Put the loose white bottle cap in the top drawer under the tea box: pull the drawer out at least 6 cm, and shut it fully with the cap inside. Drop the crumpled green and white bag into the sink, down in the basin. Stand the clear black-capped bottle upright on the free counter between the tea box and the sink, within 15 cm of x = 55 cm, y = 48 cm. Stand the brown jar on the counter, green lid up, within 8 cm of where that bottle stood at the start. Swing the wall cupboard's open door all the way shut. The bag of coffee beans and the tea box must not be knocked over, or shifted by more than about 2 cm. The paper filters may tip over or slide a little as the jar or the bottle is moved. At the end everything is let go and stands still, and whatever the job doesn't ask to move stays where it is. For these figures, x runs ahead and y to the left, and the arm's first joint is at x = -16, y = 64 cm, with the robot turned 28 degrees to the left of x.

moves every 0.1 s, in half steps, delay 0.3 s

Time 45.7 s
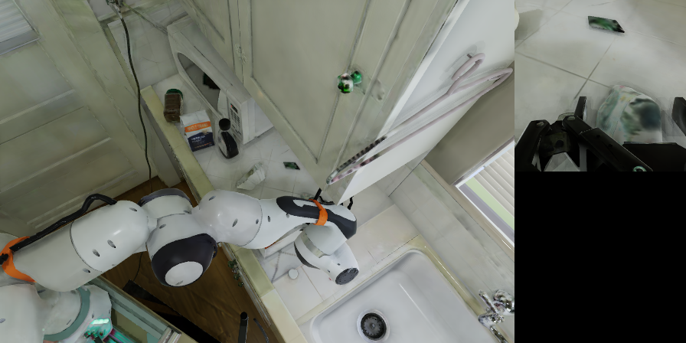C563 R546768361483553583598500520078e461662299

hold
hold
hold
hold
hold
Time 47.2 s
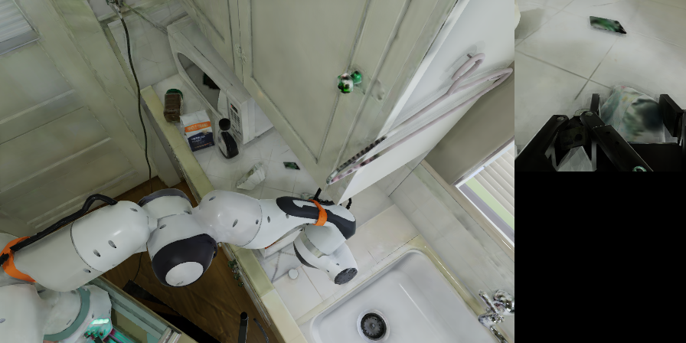C563 R546769361483552584598498521056e461662299

R496504494
R496504494
R496504494
R496504494
R496504494
R496504494
R496504494
R496504494
R496504494
R496504494
R496504494
R504492486
R511480481
R527466468500504500490
R542452460500510500490
R569448452502524501490
R590446450504536502490
R599448439500542500490
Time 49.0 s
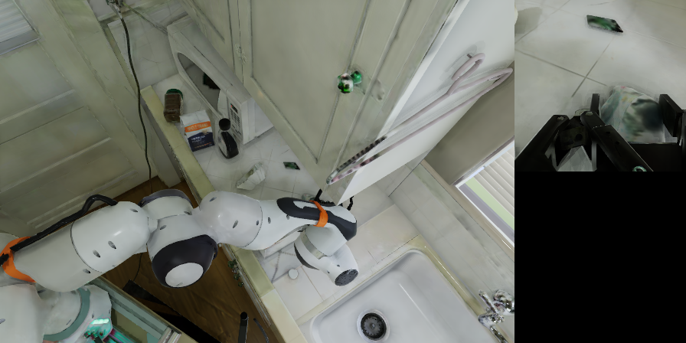C563 R548768360485552584598497520055e461662298

R601450431494542499490
R582452405479528493490
R564450386467514490460
R541452365452498485460
R524456349441488485464
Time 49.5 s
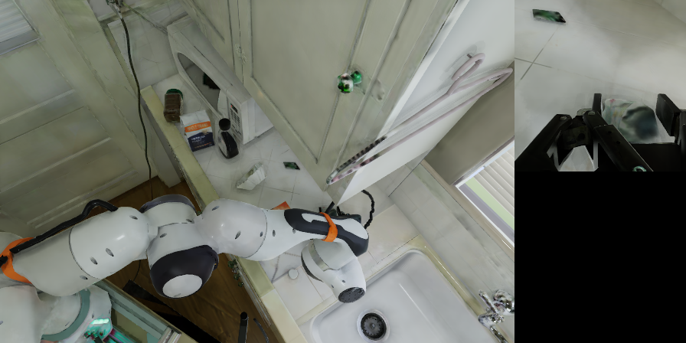C563 R563763350502553585600493502052e462659294

R500500500500500500470
R500500500500500500479
R492512514504500502489
R500506489
R505492489
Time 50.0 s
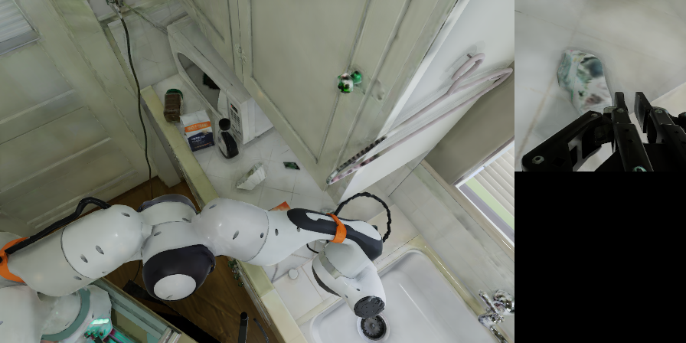C563 R575757329512569571598482501012e463653292

R503488493
R502488495
R502488495
R502490495
R500492496
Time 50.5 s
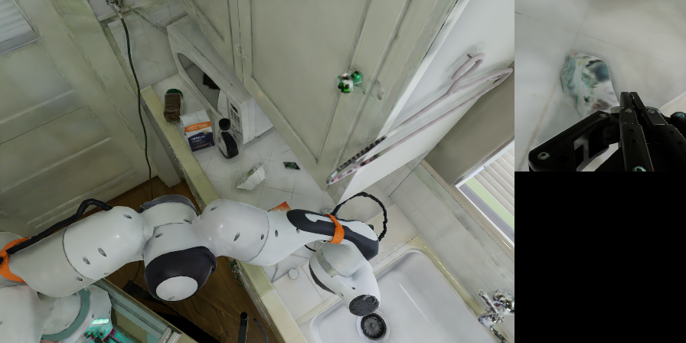C563 R574760332512568573599483500000e463654292

R497494497
R496494498
R496496500
R496498500
R496500500
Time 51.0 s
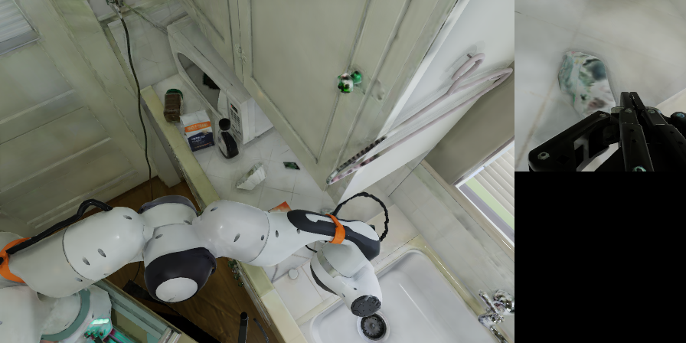C563 R574759331512568572598482501000e463654292

R496500500
R496500500
R486500507502500510540
R475498511504500515540
R467502516507500518540
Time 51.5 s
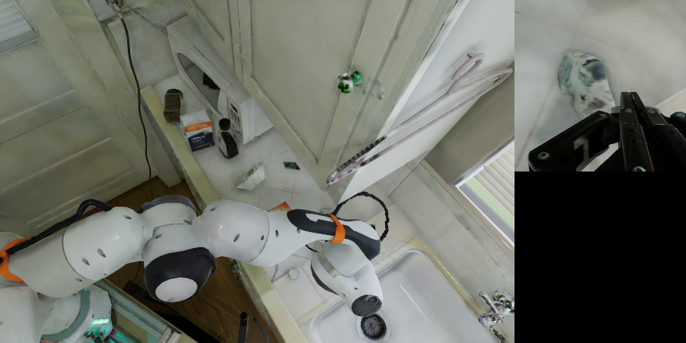C563 R574759331512568572598482501000e463654292

R463504519506500520540
R461512520506500520540
R460520521505500518540
R465526528505498513539
R470532533504496511530
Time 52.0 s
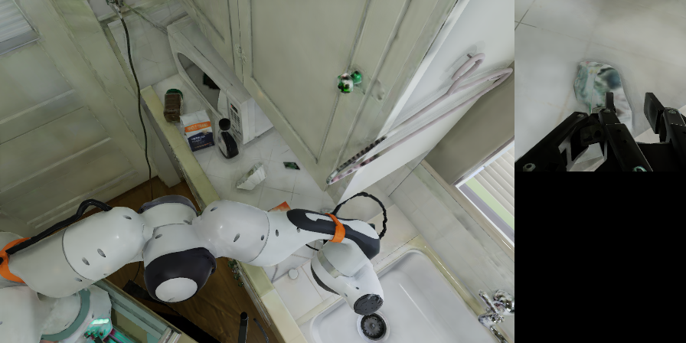C563 R570759333505567574600492501035e463654292

R479534537502492505520
R487534538501490503512
R498528534500490500500
R504528530501492498500
R506528527501492498500
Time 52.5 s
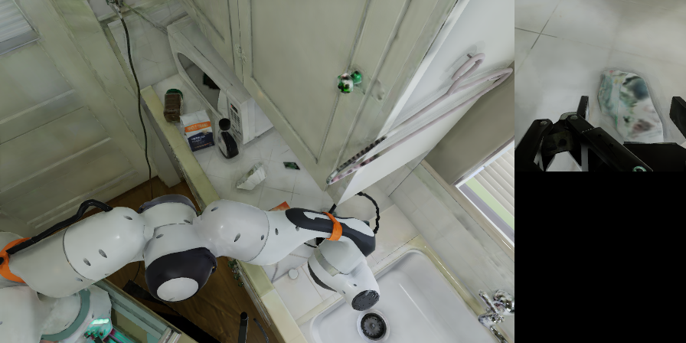C563 R563762338498566575600500503076e463655293

R506528525501494498500
R505526522501494498500
R507528518
R506528516
R508528512
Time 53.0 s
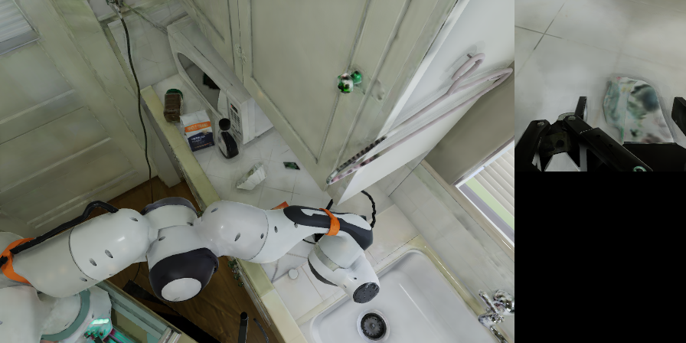C563 R562764341494566575600500507077e463659293

R509524510
R509518509
R510514507
R510510507
R508510506
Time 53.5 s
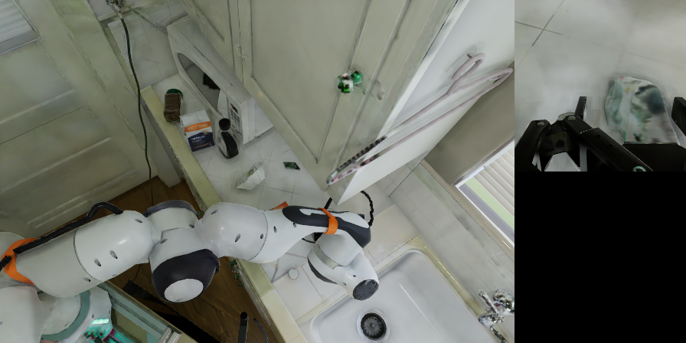C563 R562768343493566575600500509077e463662293

R508510508
R506510507
R506508505
R505504502
R504500502
